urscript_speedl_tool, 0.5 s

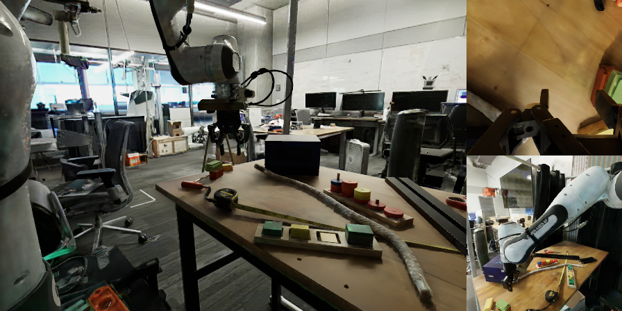R -12 160 786, 4 100 2, -96 3 29, 48. Camera 259, 0 21 98, 100 2 0

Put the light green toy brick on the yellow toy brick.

speedl(in_tool([-0.024, 0.085, 0.003, -0.02, 0.02, 0.19]), a=5)
rq_move(105)
